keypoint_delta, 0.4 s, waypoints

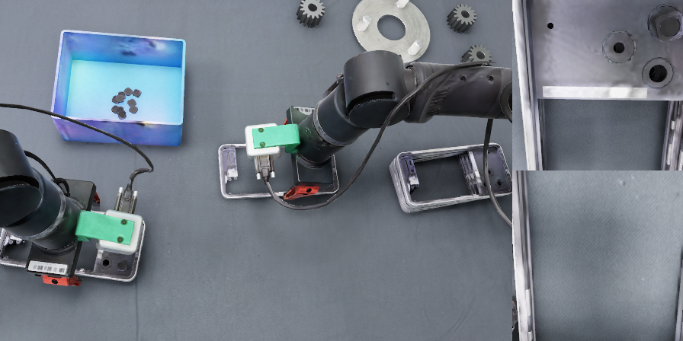R 163 677 251, -20 98 -3, -8 1 100, 80. L -110 666 131, 18 98 -2, -12 0 -99, 93. Camera 696, 16 93 33, 99 -17 0

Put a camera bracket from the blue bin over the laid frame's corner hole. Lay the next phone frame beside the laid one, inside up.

R501501501502501488502500516 L500500500500500496501500505
